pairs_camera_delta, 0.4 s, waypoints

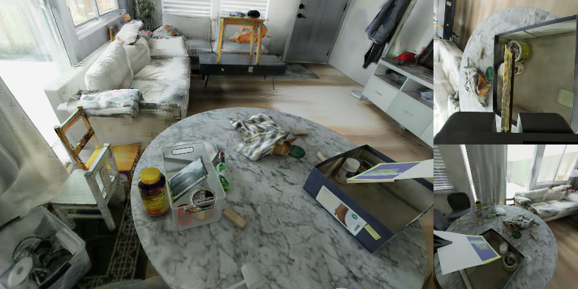R 551 53 491, -15 8 99, 30 95 -3, 1. Camera 604, 6 -78 -63

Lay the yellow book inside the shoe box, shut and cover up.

position x=-1 y=+35 z=+30 rotation rx=-0.2 ry=+0.1 rz=+0.0 grip=-1
